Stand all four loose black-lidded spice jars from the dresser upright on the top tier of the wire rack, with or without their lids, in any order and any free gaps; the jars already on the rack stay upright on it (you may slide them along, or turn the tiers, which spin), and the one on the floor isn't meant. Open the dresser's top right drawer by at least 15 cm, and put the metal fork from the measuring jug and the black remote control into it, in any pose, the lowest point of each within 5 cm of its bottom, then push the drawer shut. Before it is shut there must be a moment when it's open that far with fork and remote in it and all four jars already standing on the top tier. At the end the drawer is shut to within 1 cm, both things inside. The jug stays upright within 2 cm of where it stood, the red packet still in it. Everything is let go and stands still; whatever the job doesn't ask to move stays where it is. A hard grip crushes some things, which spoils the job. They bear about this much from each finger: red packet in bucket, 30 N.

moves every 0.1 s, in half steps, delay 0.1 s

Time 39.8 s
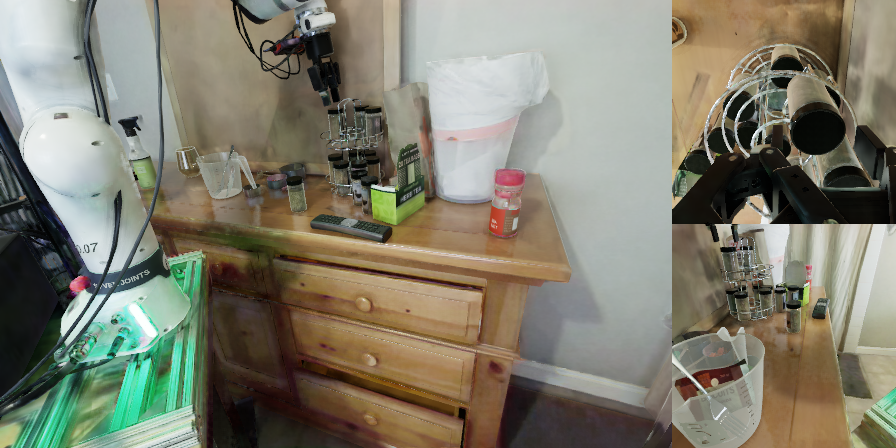C527 R493530493516599495542498591058e420447395

R412524455496462507500
R413530450500456506500
R431528456501462504500
R435528442503472503500
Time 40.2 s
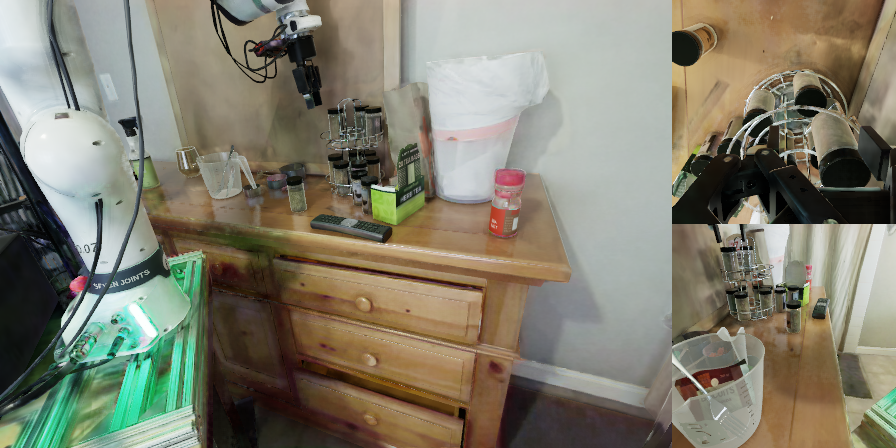C527 R482532489514599495527501596060e413444391

R438530429502480501500
R439532425503484503500
R448534412502488501500
R456534404502492501500
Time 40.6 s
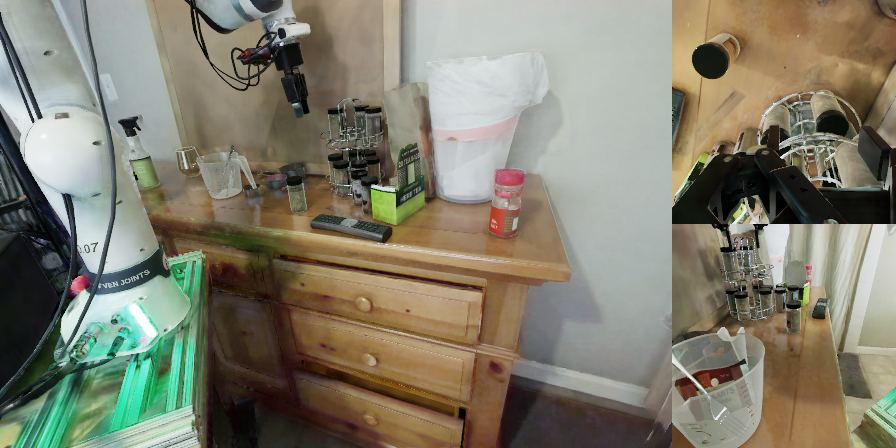C527 R474536482515599497517501599060e405441384

R463534398502494501500
R474526424502494501500
R474530426502496501500
R474538426503496503500
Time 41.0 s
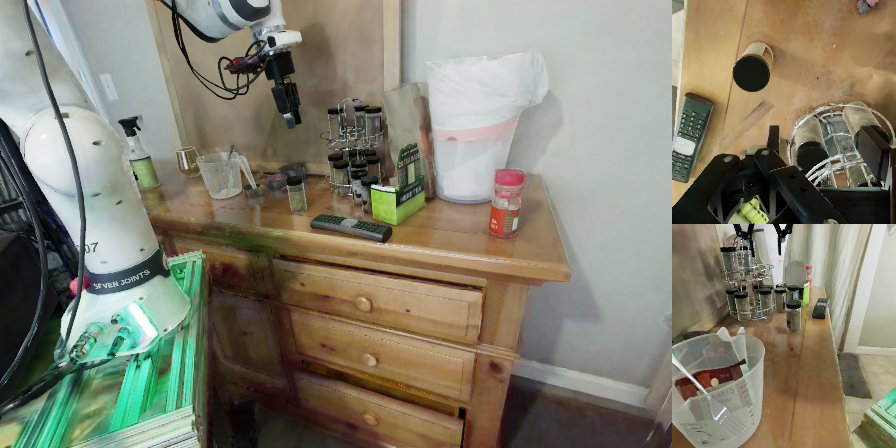C527 R469540470515599496515502599060e396440377

R473548420503496503500
R477562429505496503500
R481568443504496501500
R483566459504496501500
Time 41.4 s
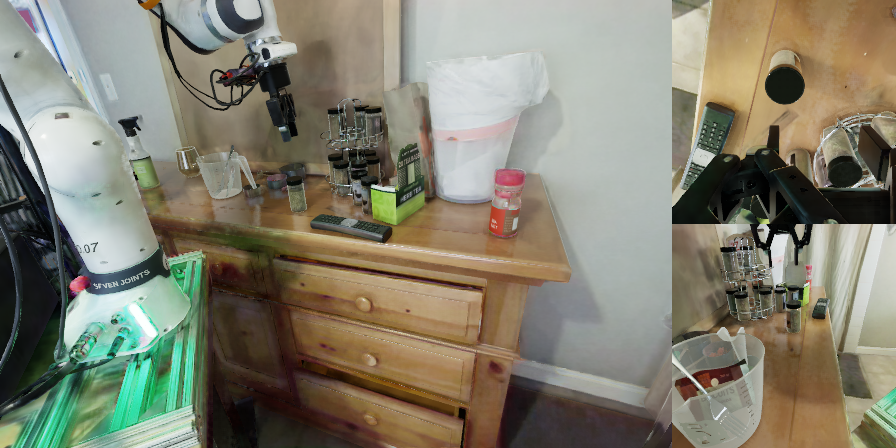C527 R466547459515599496515501599060e390440371

R486560469503496503500
R490544478503496503500
R496536486
R498530492
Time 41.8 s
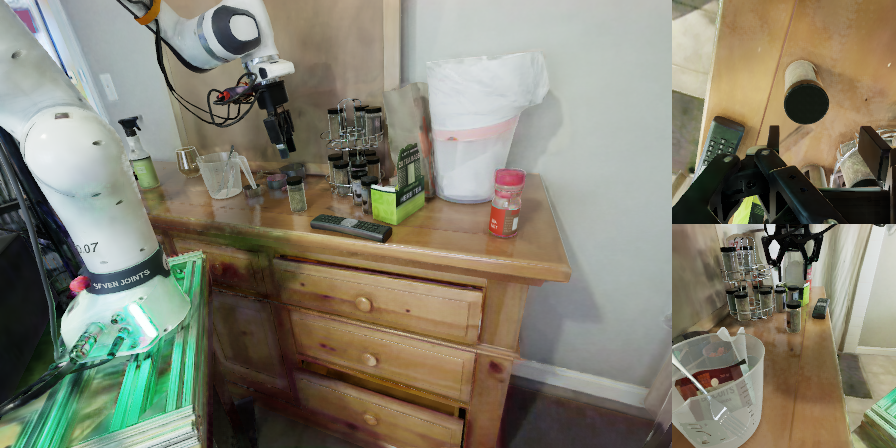C527 R464555454515599497515501599060e389440370

R501530496
R501530498
R502530499
R502530499
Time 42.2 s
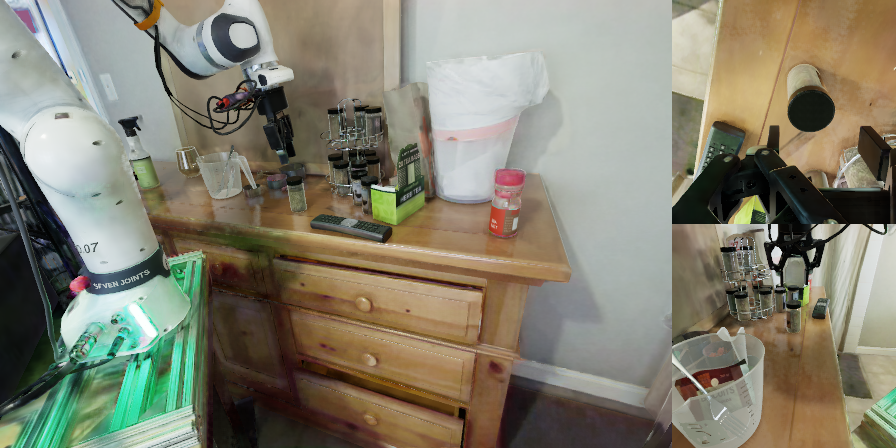C527 R463558454515599498514500599060e389440371

R504530501
R504528501
R504522501
R506516500
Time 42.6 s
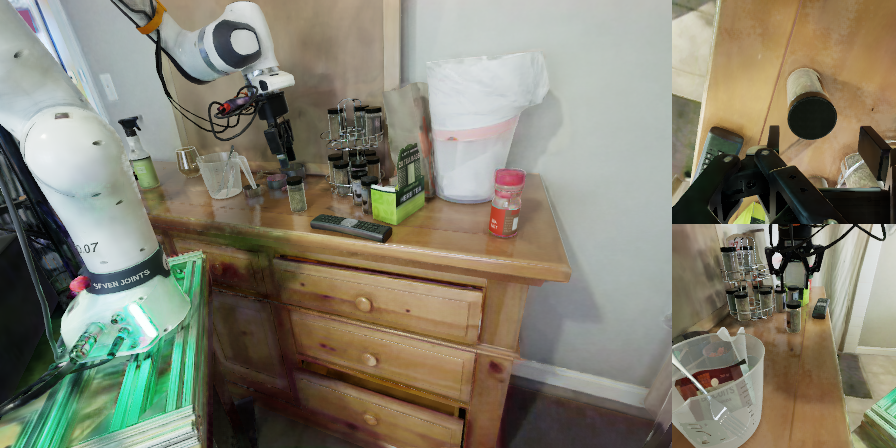C527 R463561454515599498514500599060e390440372

R506512498
R506510498
R504510499
R502508501
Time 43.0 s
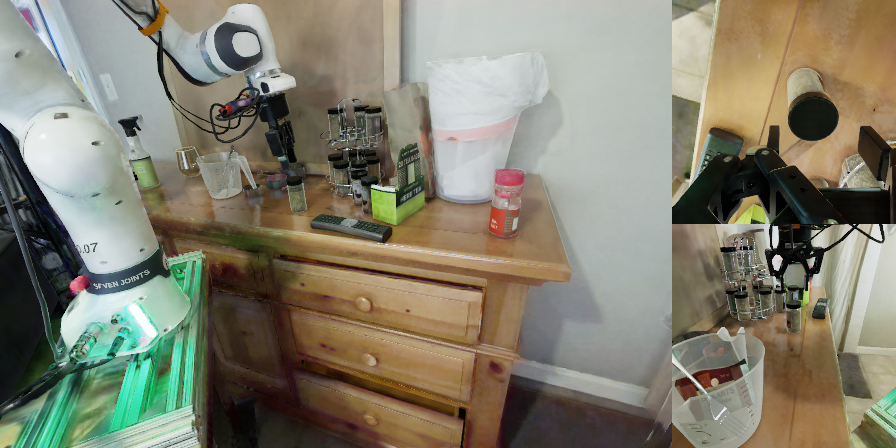C527 R464562453514599498514500599060e391440372

R499504502
hold
R497498503
hold
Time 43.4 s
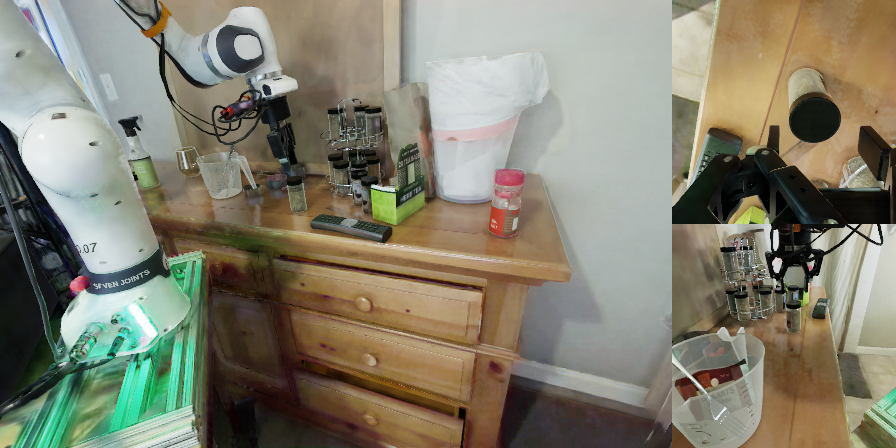C527 R464563453514599498513500599060e391440373

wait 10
R501504498
R501510498
R503516497
R503522497
R503528497
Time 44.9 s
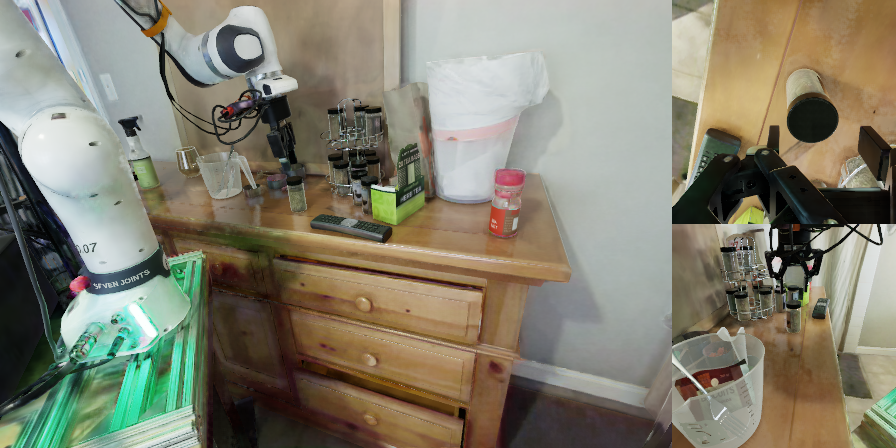C527 R464563454514599499513500599060e392440373

R503534497
R503532497
R504532499
R504532499
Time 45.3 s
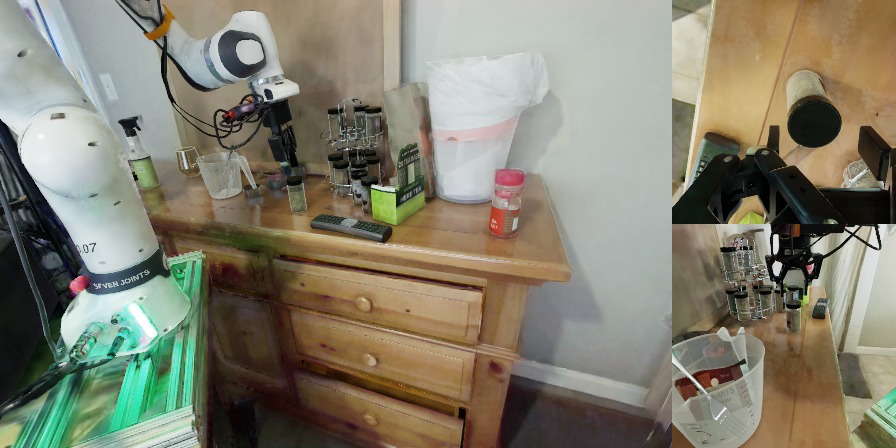C527 R464566454513599499514499599060e393440374

R504532499
R503534497
R503534497
R505534495
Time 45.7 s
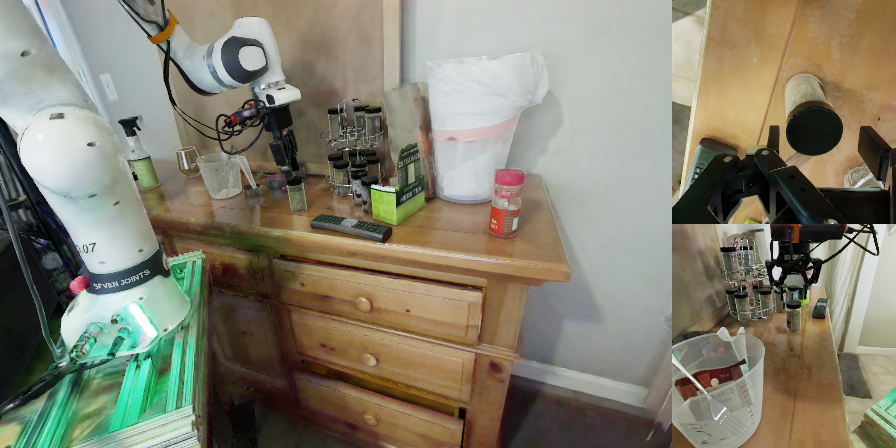C527 R464568454512599499514499599060e395440376

R505534495
R505530495
R503530497
R501530498
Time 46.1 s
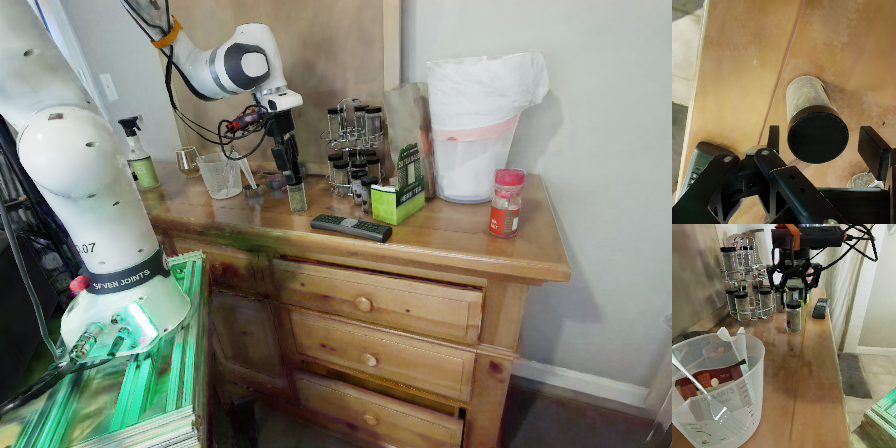C527 R465571454512599499513499599060e397440377

R501532498
R501534498
R501534498
R501532498
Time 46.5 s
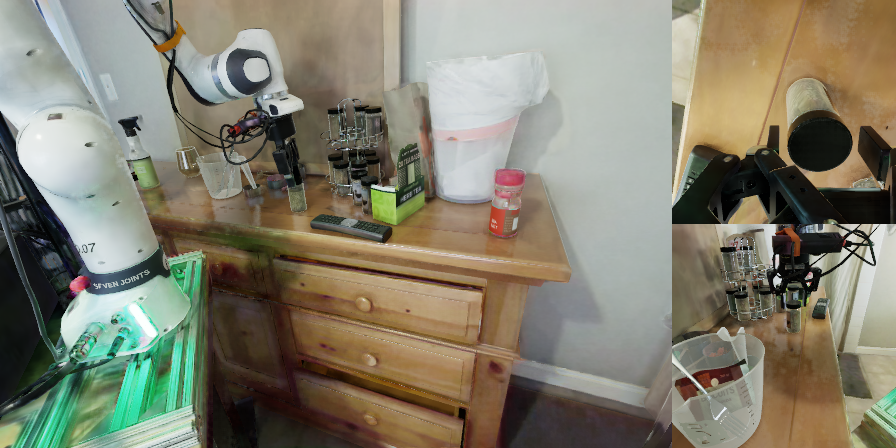C527 R465573454512599499512499599060e398440378

R499526498
R499520496
R499514496
R499512496
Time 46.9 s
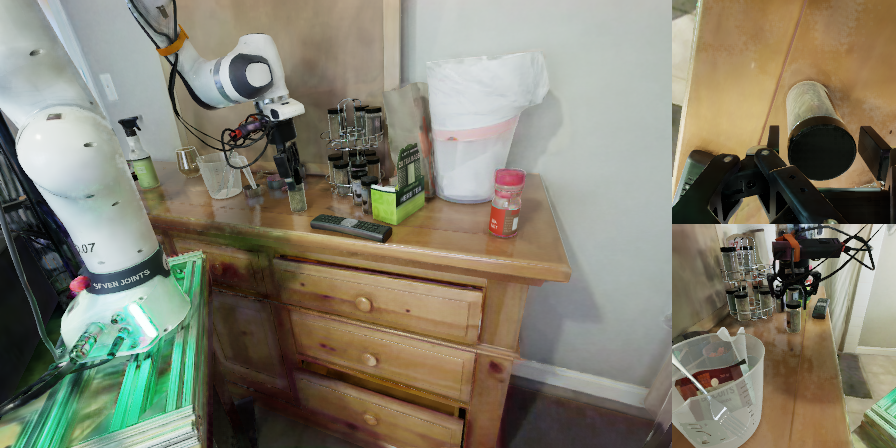C527 R465576454512599499512499599060e400441380

R499512496
R499512496
R499512498
R499508498
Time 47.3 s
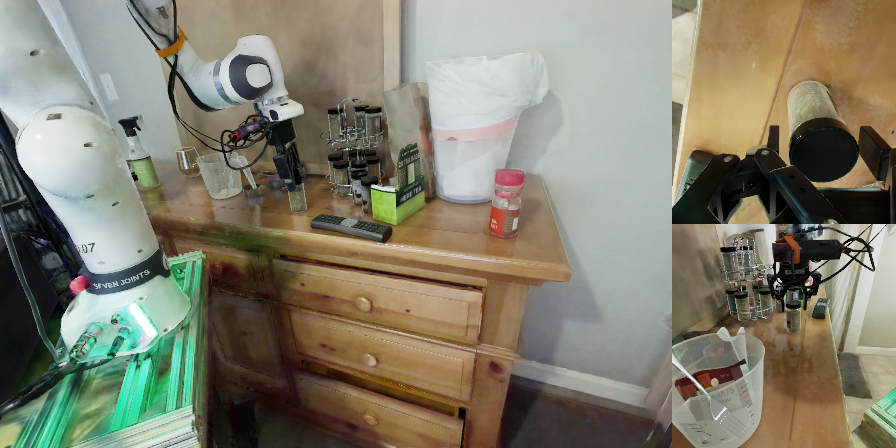C527 R465577453513599499513500599060e400441380

R500504500
hold
hold
hold
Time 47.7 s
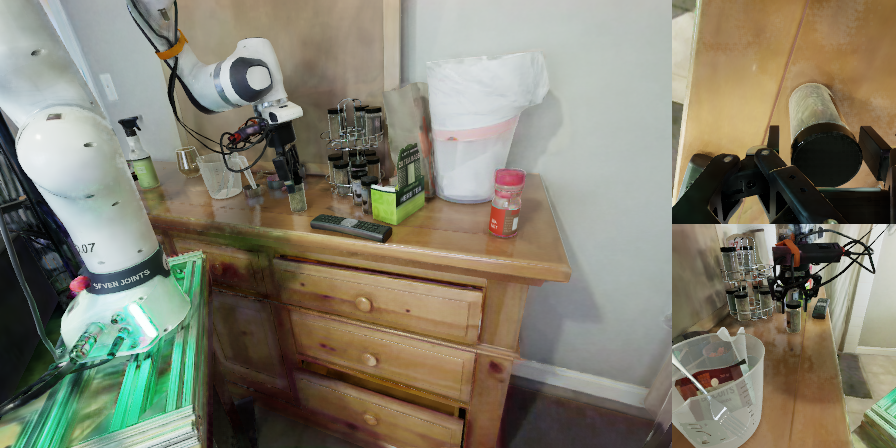C527 R465577453513599498513500599060e401441380

hold
R502498499500500500460
R502498499500500500460
R502498499500498500460
R501498502500498500460
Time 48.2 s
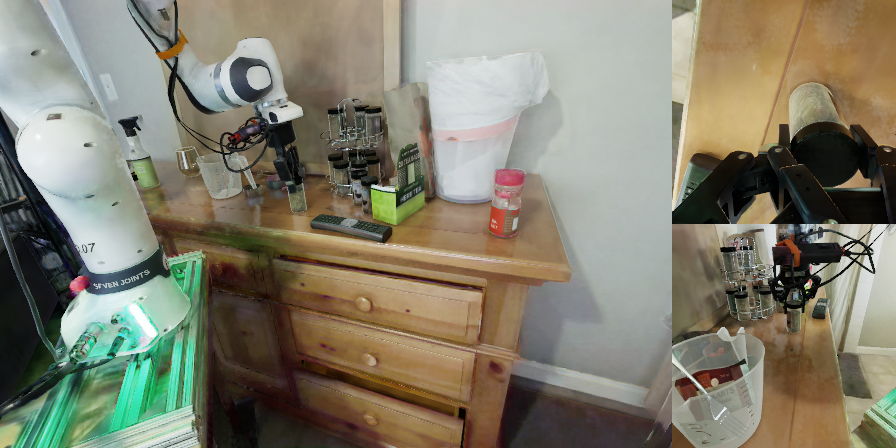C527 R465577453514599498513500599046e401441380

R500500500500498500460
R500500500500498500460
R500500500500498500460
hold
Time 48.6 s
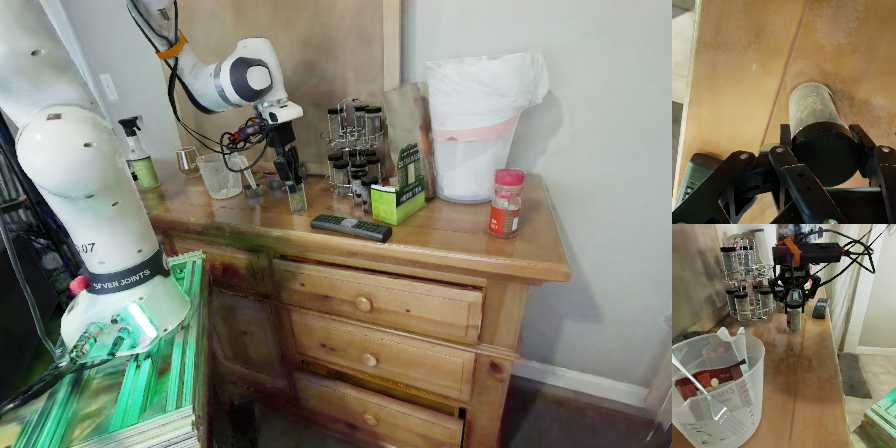C527 R465577453514599498513500599045e401441380

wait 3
R500468500
R500438500
R501392504
R501356504
R505334517499492502490
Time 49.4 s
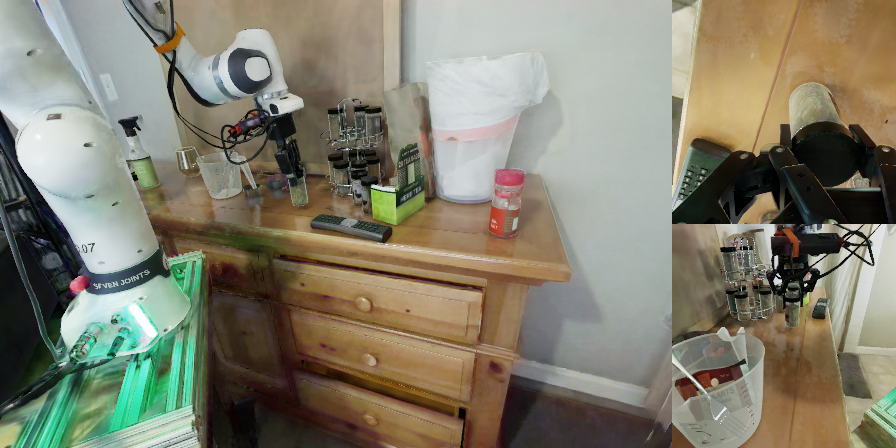C527 R467571454515599499512500599045e398440378

R506330530499482502490
R511338543499474504490
R516348552500470508490
R527362563501466510490
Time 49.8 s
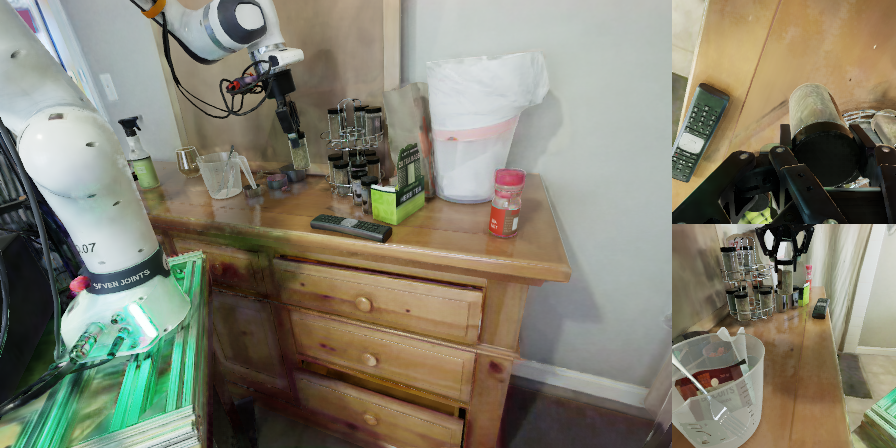C527 R470549458518598499505500600045e389440372

R535372571499464511490
R545410577499460513490
R552446580497458513490
R546480566497464513490
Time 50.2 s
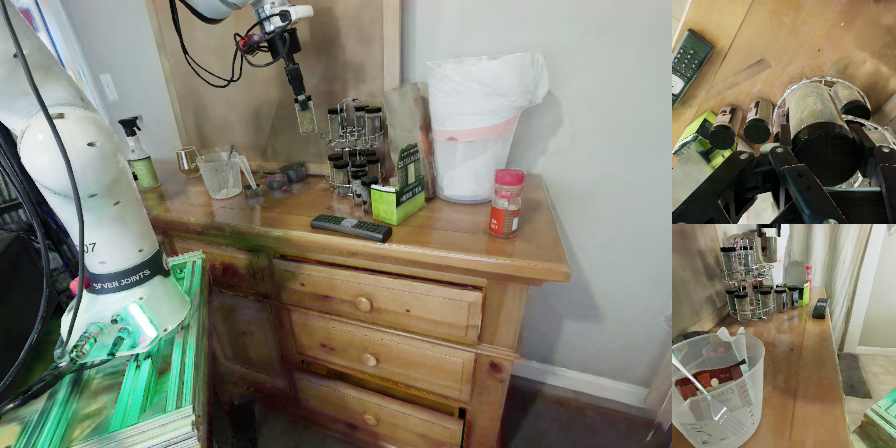C527 R477529466519598503487500599045e391440372

R546502558495468512490
R542508551495472512490
R536506544496474509490
R533502539496478507490
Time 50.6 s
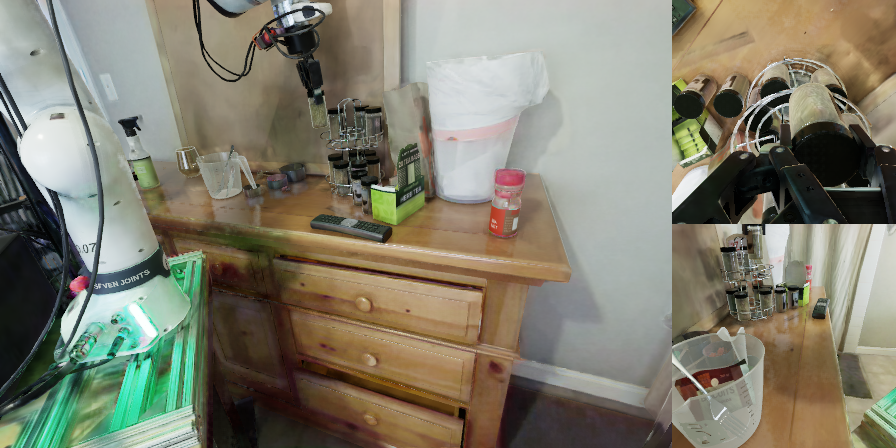C527 R485527475516599506470499595045e401440379

R522500529495482505490
R514504521497488503490
R505508513497492503490
R503512510497496503490
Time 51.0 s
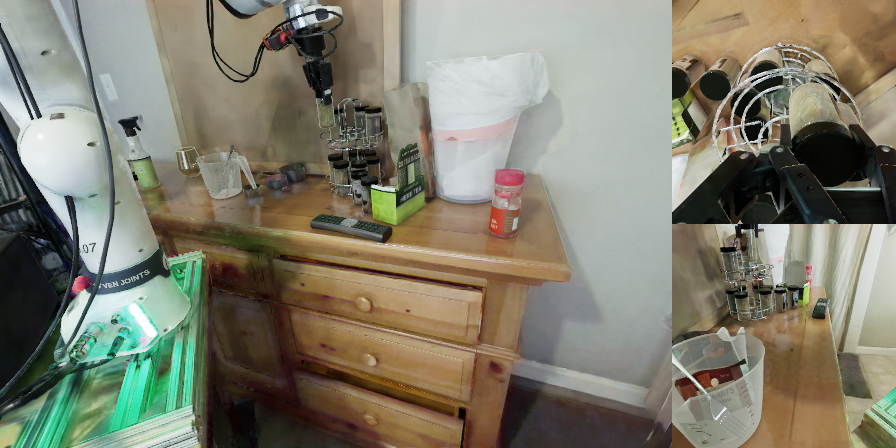C527 R489528479514599507461499592045e406441383

R503514510
R503514512499496502490
R504514514
R503510512
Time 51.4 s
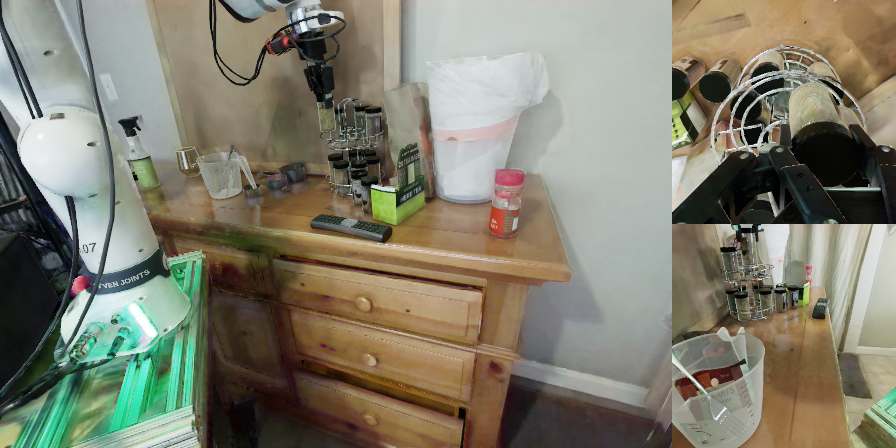C527 R490531479513599505460500592045e408442384

R501506512
R501502510
R500498508
R500498508
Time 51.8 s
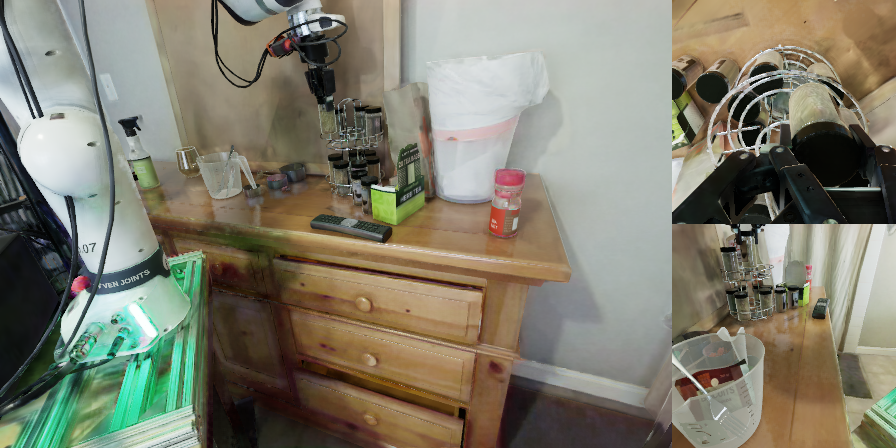C527 R490533480513599505459500591045e409442384

R500496508
R500498508
R500498506
hold
hold
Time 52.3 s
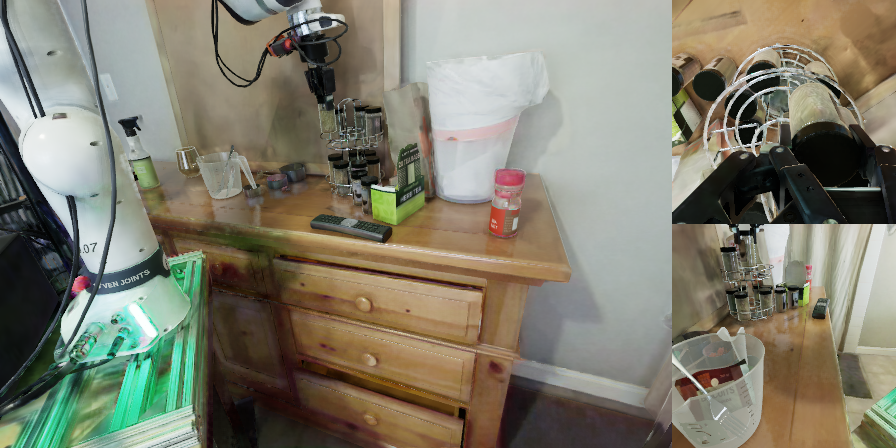C527 R490532481513599506459500591045e409442385

hold
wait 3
R498508499
R498516499
R498528499
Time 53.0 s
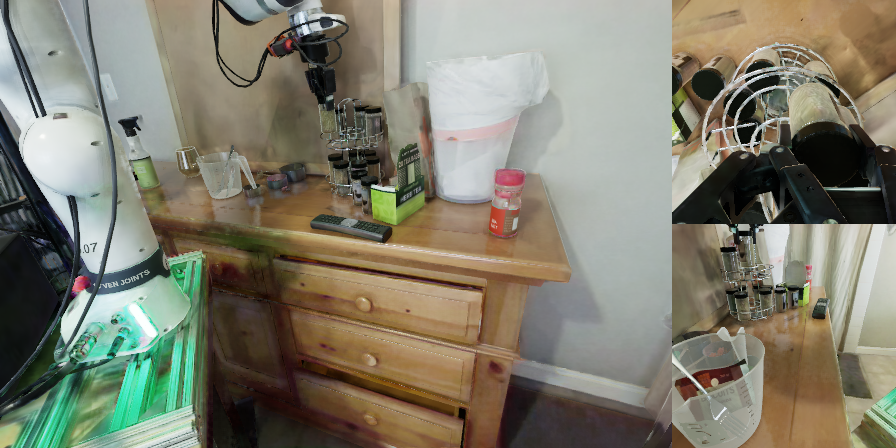C527 R490533481513599506458500591045e410442385

R499536498
R499536498
R499534498
R499528498
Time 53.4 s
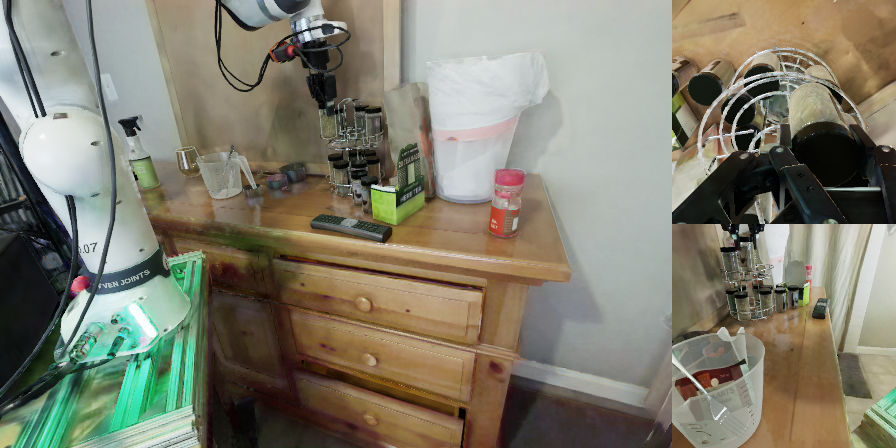C527 R490536481512599505458500591045e411442386

R499526496
R499524496
R497524497
R499522496
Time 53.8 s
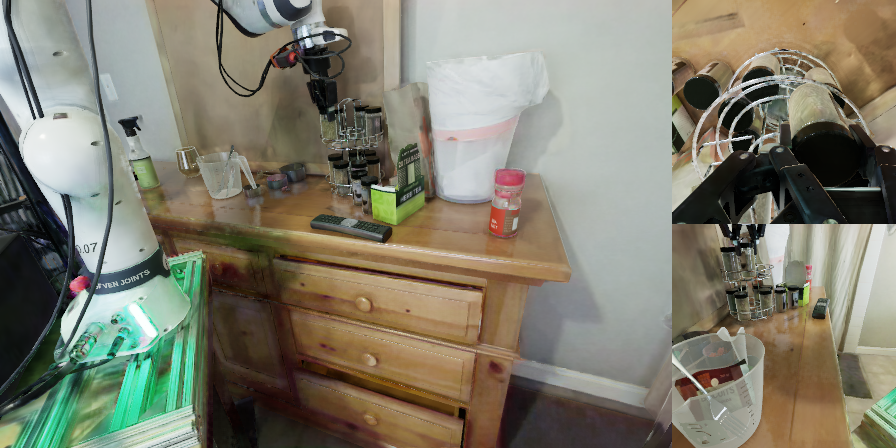C527 R490540481511599505458500591045e412443387

R499518496
R499512496
R499508496
R499506496
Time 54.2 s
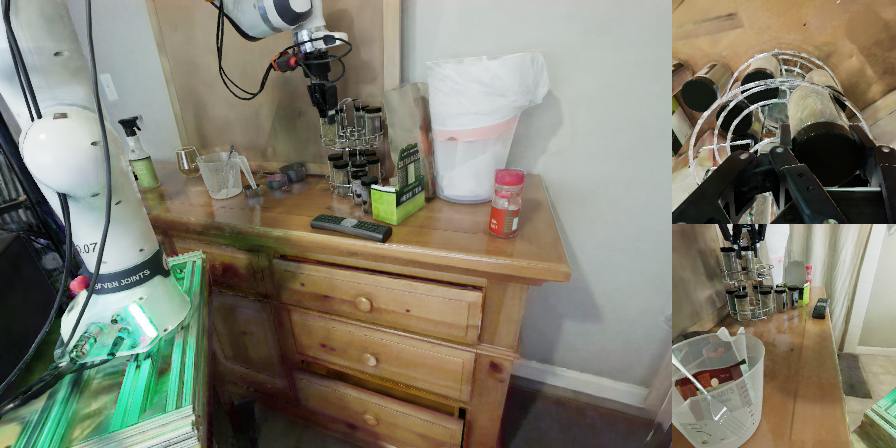C527 R490541481511599505457501590045e412443387

R499506496
R497506495
R496506493
R496506493
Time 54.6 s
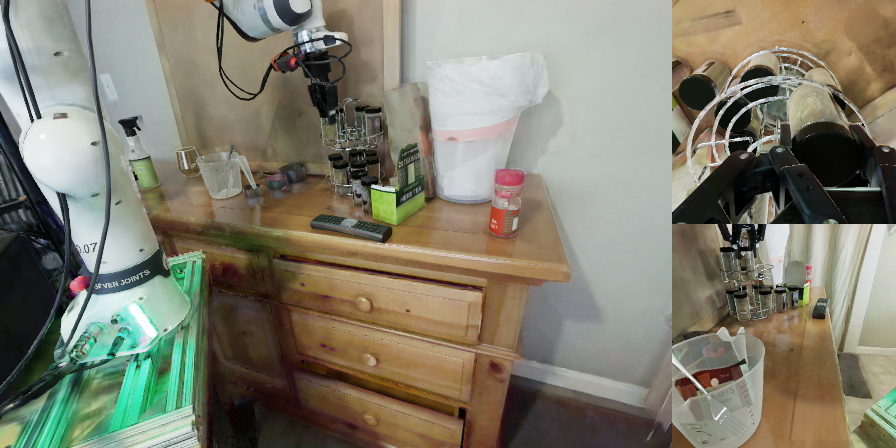C527 R491541482512599506457500590045e412443387

R496506493
R496506493
R496506493
R497506495
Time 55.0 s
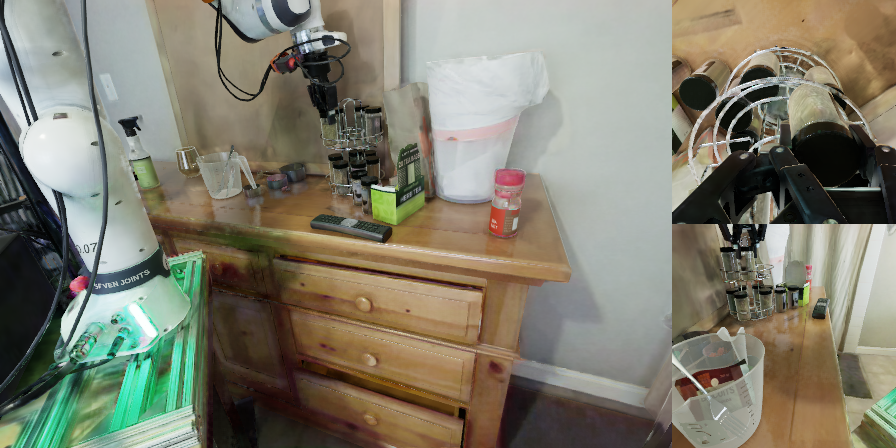C527 R491541481513599506458500591045e412443386

R497506497
R497506497
R497506497
R497506497499500502514
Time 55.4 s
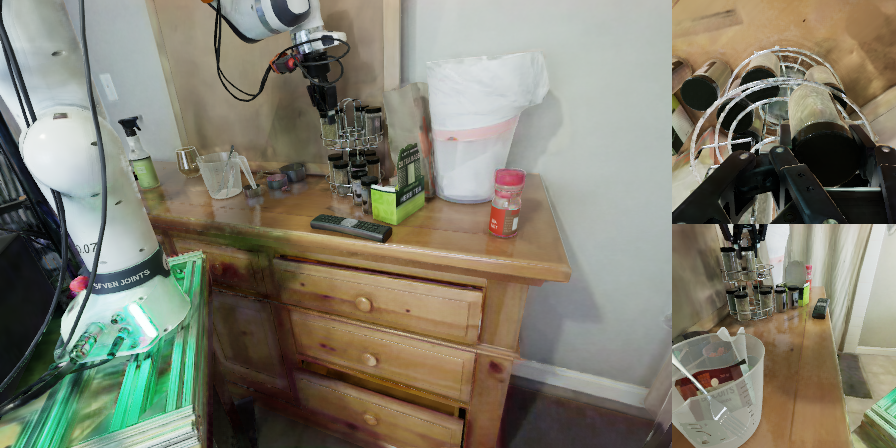C527 R491541481514599506458500591045e411443386

R497506497499500502510
R498506499499500502510
hold
R503492505
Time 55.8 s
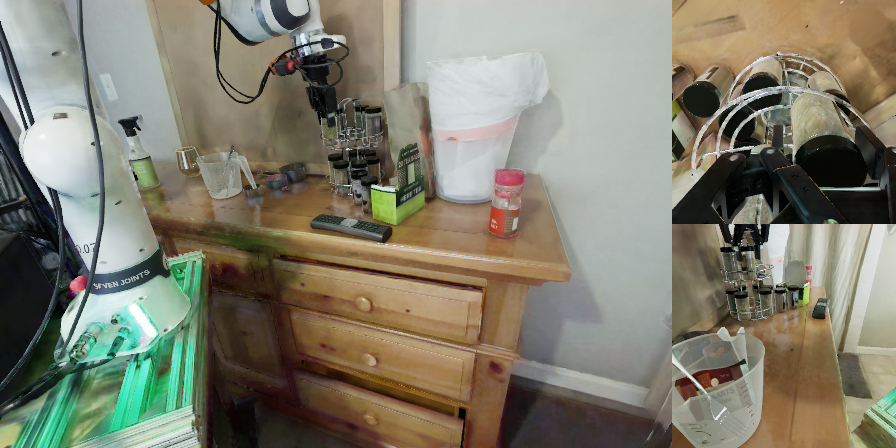C527 R490543480513599505458501591055e411443386

R504490507
R504490507
R504490507
R503492505
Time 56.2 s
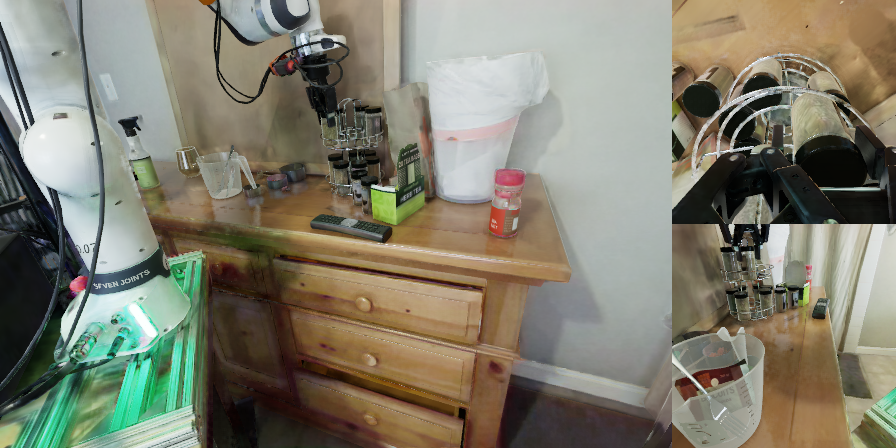C527 R490543480513599505458501591055e411443386

R501496504
hold
R498472501
R498442501
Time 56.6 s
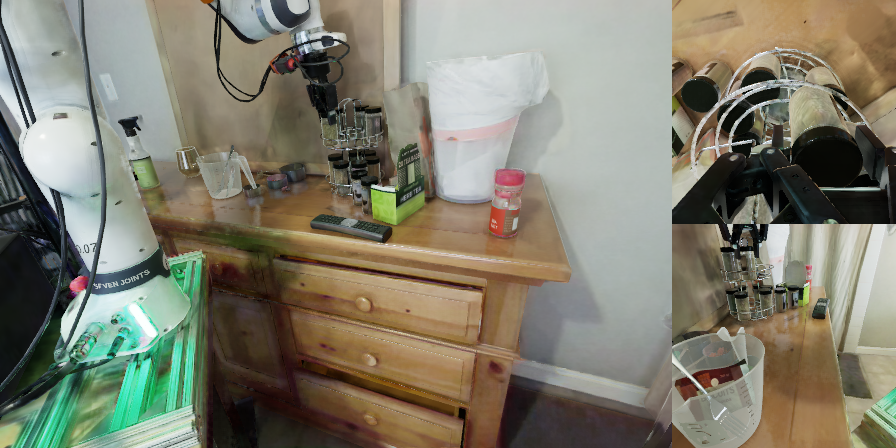C527 R490542481513599506458500591055e411443386

R490426478501490502500
R482422455502480499500
R471452427504466499505
R463480404506456498505
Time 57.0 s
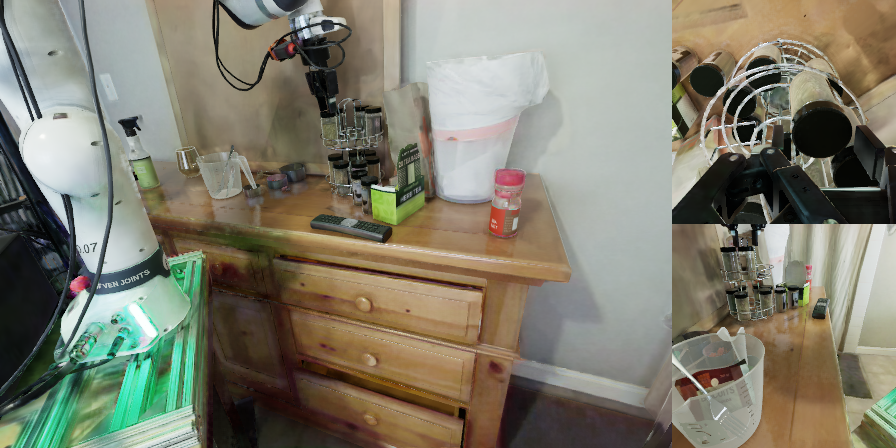C527 R491533480514599508454500589055e408442384

R462502411506462498500
R467518407507460496500
R476524407511454493500
R489530412513448493500
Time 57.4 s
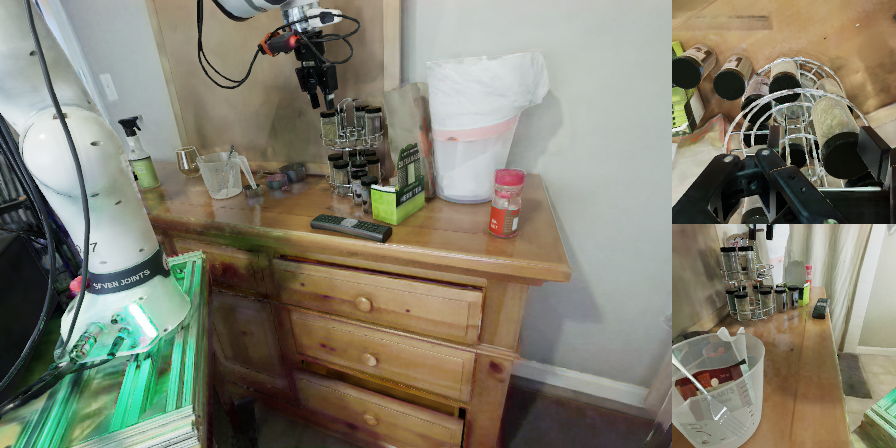C527 R488531470513599511441499581060e401440377

R501530415514444492500
R513530430514444492500
R519530445514442490500
R531530459514442490500
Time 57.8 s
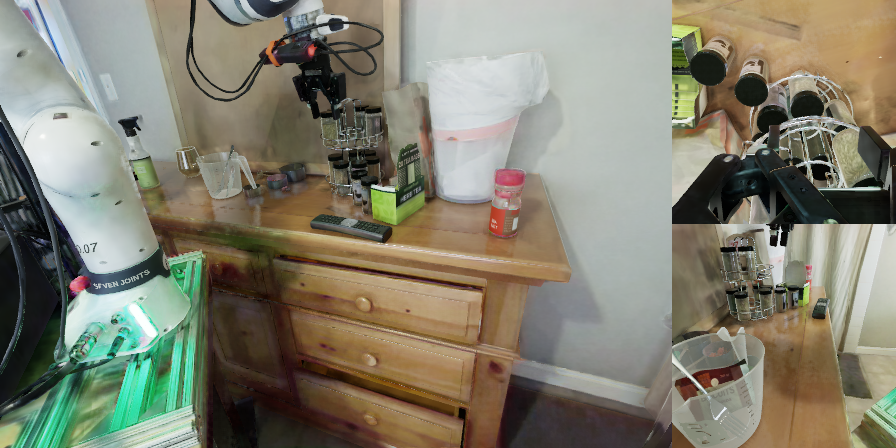C527 R491536457511597519420497560060e396440370

R539532467514442490500
R547536473514442492500
R553540480514442492500
R553548488513442493500
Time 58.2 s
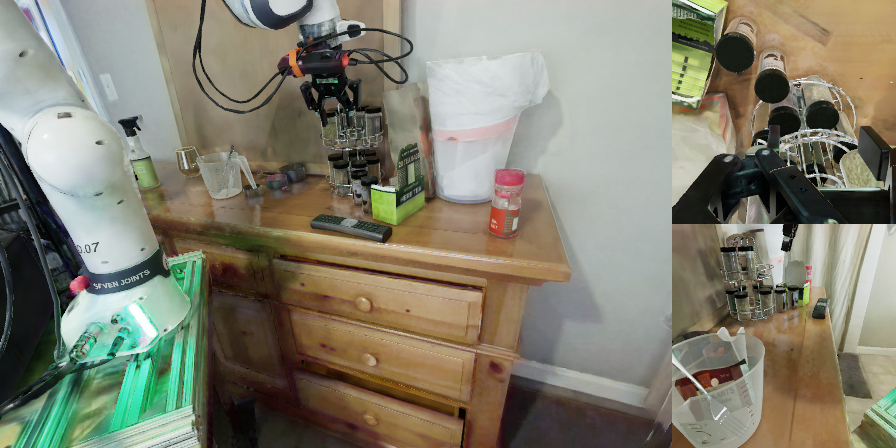C527 R496539451508596527408497539060e398440368

R553552497512444491500
R546564511508458492500
R540570519507472494500
R532570521503482495500
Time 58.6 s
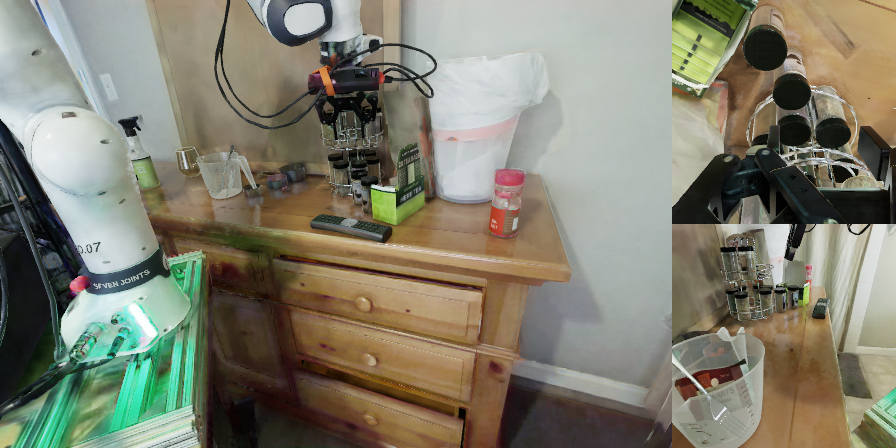C527 R504547447503594534401498513060e405440371

R528562520503488495500
R521542517503492495500
R516534514503494497500
R512526513503494497500
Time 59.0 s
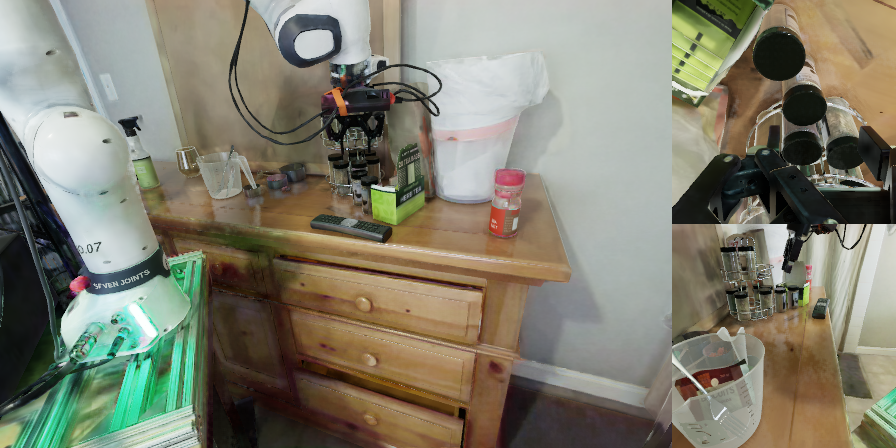C527 R506556449501594534400498508060e412441376

R510524514503496497500
R507524513503496495500
R507524513
R507524513
